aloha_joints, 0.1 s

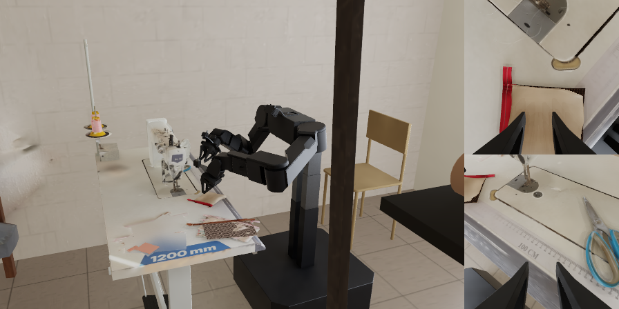R joints -7 41 3 -132 -52 -1 69, 480 -214 71, 69 45 -58, 55 -84 0, 30. L joints 82 -39 -92 110 83 21 -59, 563 83 45, 29 -34 -89, -76 -65 0, 29. Torso joints 160. Base. Camera 1056 1639 805, -35 -87 -34, -93 37 0
[1.427, -0.682, -1.602, 1.912, 1.453, 0.374, -1.024, 0.29, -0.127, 0.716, 0.057, -2.296, -0.904, -0.019, 1.211, 0.30, 0.160, 0.000, 0.000, 0.000]

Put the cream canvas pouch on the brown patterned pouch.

[1.420, -0.655, -1.556, 1.823, 1.437, 0.319, -1.024, 0.30, -0.127, 0.716, 0.057, -2.296, -0.904, -0.019, 1.211, 0.30, 0.160, 0.000, 0.000, 0.000]
